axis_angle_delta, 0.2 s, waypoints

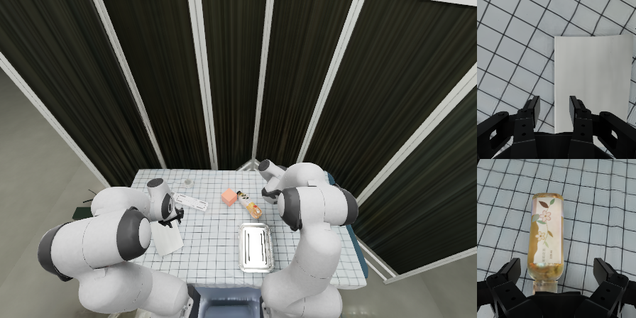R 554 -319 112, 10 -51 -85, -98 -21 1, 85. L 336 306 100, -12 -7 -99, -51 86 0, 36. Camera -109 -39 1138, 67 1 -75, 3 -100 1

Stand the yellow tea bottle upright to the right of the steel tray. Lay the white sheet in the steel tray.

right position: 1.5 -0.2 -0.9; rotation: -0.94 -0.34 0.02 1.5
left position: 0.1 0.0 -0.3; rotation: -0.72 -0.14 -0.68 0.5; gripper: 3.6
